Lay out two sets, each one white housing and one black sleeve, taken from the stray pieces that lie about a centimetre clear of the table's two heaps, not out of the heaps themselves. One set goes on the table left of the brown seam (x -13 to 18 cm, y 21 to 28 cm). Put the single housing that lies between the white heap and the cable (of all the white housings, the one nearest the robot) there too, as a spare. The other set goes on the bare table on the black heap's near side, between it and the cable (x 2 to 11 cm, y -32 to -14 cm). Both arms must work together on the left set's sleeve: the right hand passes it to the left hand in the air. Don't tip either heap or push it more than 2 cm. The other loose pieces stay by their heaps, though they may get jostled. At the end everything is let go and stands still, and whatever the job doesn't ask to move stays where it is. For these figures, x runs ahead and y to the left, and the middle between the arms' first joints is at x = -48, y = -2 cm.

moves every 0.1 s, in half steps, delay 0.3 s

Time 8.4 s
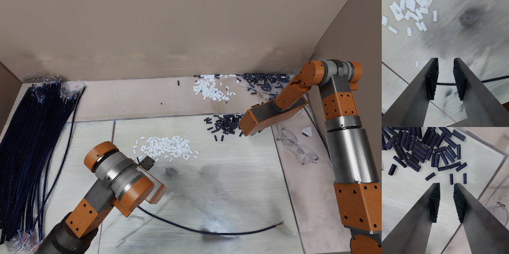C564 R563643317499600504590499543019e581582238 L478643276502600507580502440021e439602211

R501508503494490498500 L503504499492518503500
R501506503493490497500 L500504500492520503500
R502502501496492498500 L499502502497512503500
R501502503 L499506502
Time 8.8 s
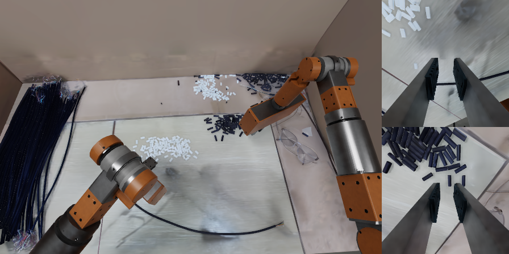C564 R564644318500600501588499547019e582578241 L478644275501600501573500432021e439600213

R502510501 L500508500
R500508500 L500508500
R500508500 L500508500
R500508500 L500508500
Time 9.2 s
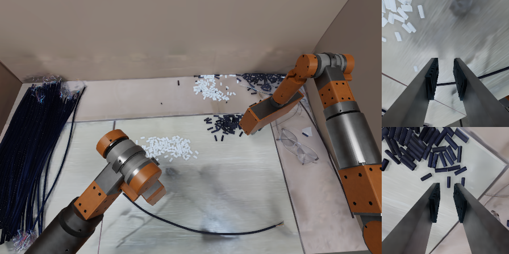C564 R564645319500600500586500550019e582576243 L478645276500600499569500428021e438599215

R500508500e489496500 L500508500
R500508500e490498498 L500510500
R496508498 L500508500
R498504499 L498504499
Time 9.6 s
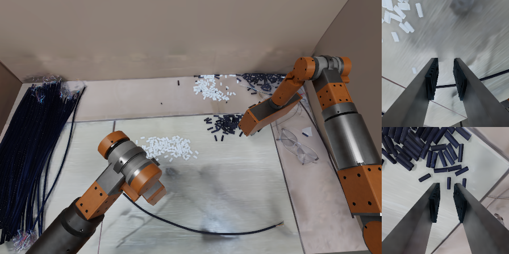C564 R565647319501600500586499550019e582576242 L478646276500600499570499428021e438599214

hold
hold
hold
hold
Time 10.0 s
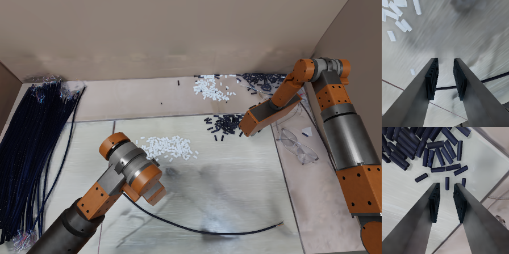C564 R565648319501600500586499550019e581576242 L478647275500600499570499428021e438600214

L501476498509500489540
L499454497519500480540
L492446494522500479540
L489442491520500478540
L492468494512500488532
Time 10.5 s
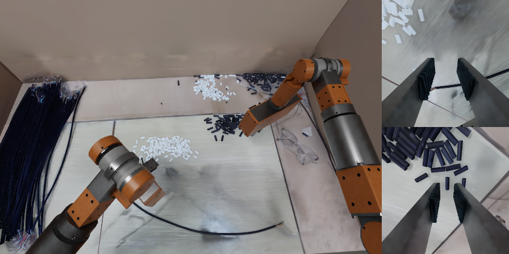C564 R565648319501600500586499550019e581576242 L478642276508599507569500428043e436602211

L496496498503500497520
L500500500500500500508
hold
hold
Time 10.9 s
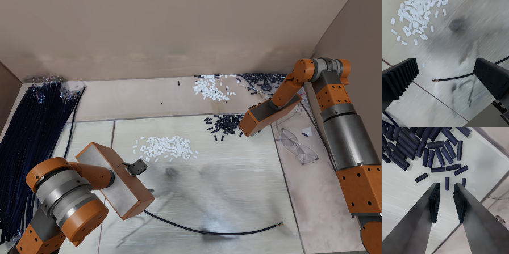C564 R565648319501600500586499550019e581576242 L476635274517597516569500428088e431607207

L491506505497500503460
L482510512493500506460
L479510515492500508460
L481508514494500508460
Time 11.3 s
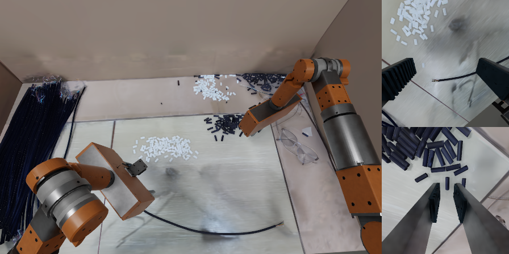C564 R565648319501600500586499550019e581576242 L476636275517597515569499428077e431606207

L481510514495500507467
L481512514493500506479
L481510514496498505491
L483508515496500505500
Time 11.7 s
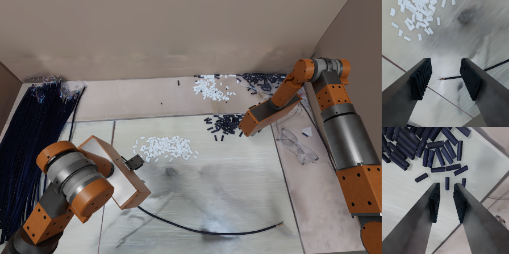C564 R565648319501600500586499550019e581576242 L471638277511599510569500428028e430604211

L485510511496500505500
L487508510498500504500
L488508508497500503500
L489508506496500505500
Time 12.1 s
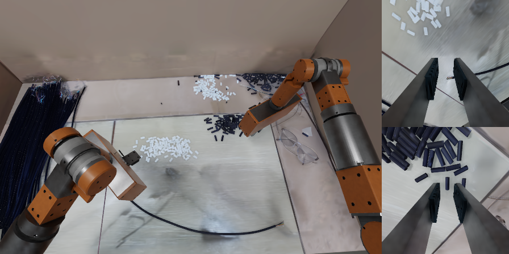C564 R565648319501600500586499550019e581576242 L468640280508599507569500428021e429602214

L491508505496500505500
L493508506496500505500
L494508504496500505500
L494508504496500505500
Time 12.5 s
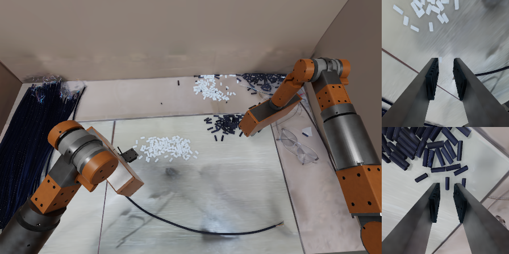C564 R565648319501600500586499550019e581576242 L465642282504600504569500428020e429600216

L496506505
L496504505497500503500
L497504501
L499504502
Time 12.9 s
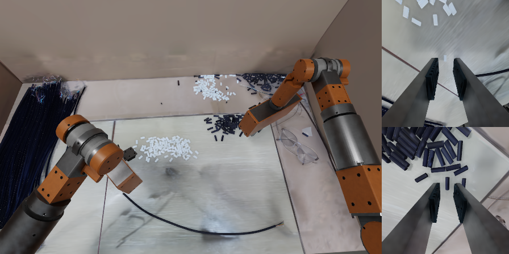C564 R565648319501600500586499550019e581576242 L463644283501600501570500428020e429598217

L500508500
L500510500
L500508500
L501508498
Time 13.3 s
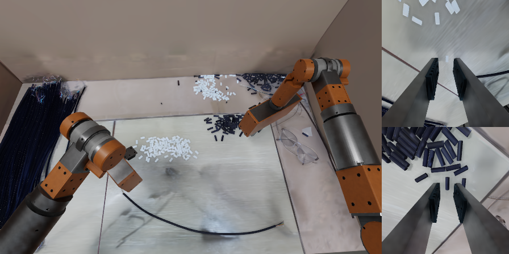C564 R565648319501600500586499550019e581576242 L463645283500600500570500428020e429598218

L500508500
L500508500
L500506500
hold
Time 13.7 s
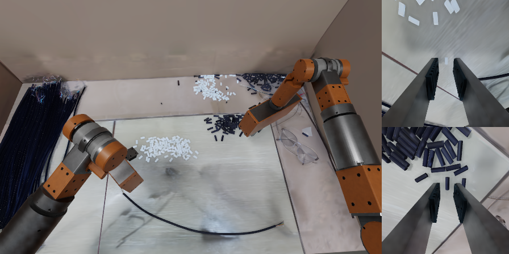C564 R565648319501600500586499550019e581576242 L463647283501600500570499428020e429598218

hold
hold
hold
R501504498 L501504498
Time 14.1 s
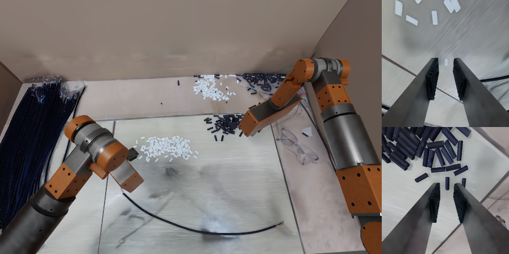C564 R565648319501600500586499550019e581576242 L463648283501600500570499428020e429598218

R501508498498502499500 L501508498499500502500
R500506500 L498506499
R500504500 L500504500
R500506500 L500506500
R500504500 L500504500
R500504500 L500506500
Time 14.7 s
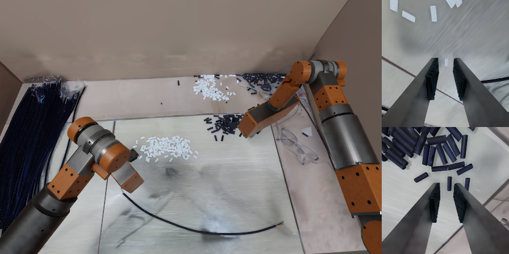C564 R565650318501600499587500550019e581575242 L463649283500600500569500428020e429599217

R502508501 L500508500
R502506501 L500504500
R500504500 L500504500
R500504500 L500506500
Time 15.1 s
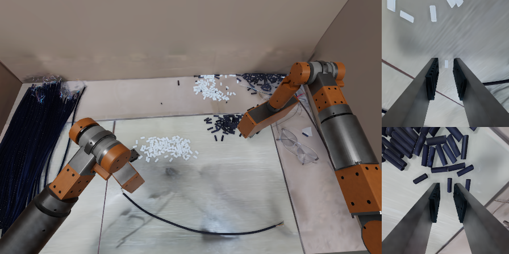C564 R564651318501600499587500550019e581575243 L463650283500600500570500428020e429599217

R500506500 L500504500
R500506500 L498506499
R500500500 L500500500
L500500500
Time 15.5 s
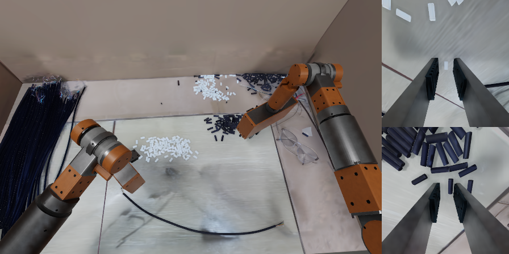C564 R564652318501600499587500550019e581575243 L464651283500600500570500428020e429599217

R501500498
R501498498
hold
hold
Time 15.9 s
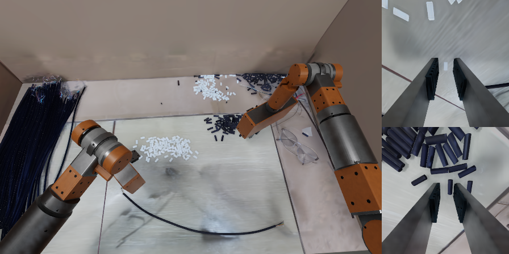C564 R564652318501600499587500550019e581575243 L464652283500600499569500428020e429599217

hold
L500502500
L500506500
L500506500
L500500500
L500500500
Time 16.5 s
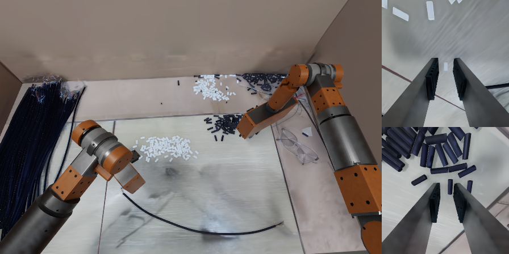C564 R564652318501600499587500550019e581576242 L464652283500600500569500428020e429599217

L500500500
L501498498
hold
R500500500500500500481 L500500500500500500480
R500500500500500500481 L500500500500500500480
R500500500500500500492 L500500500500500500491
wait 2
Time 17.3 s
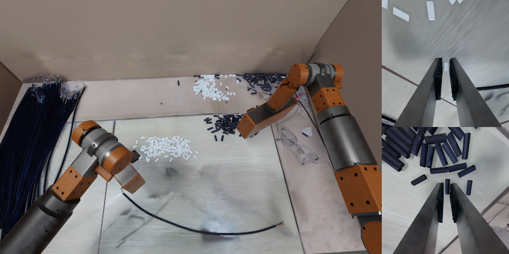C564 R564652318501600499587500550006e581576242 L464652283500600500570500428006e429599217

hold
R500484500 L500482500
R500466500 L498466499
R499478502 L499478502
R499496502 L501496503
hold
